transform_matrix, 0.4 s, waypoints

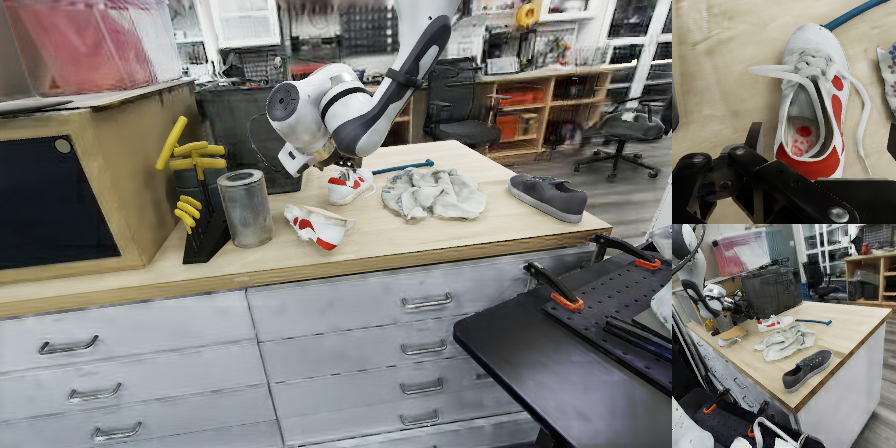R 691 237 100, 57 -54 -61, -69 -72 -1, 87. Camera -88 593 384, 81 -35 -47, -43 -90 -7
matrix: 0.439 -0.691 0.574 0.691 -0.430 -0.723 -0.541 0.237 0.789 -0.009 -0.614 0.100; gripper: 0.087

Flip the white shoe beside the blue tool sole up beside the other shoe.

matrix: 0.497 -0.753 0.430 0.698 -0.568 -0.658 -0.495 0.240 0.656 0.002 -0.755 0.021
